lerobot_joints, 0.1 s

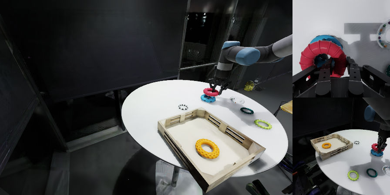R joints -207 -54 88 -124 -90 28, 663 -187 74, 0 0 -100, -82 -58 0, 27. Camera 292 558 430, 76 -43 -49, -50 -87 -2
{"j1.pos": -207.0, "j2.pos": -53.6, "j3.pos": 88.0, "j4.pos": -124.3, "j5.pos": -89.8, "j6.pos": 27.8, "grip.pos": 32}

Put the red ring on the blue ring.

{"j1.pos": -206.8, "j2.pos": -51.4, "j3.pos": 86.7, "j4.pos": -125.3, "j5.pos": -89.8, "j6.pos": 28.1, "grip.pos": 0}
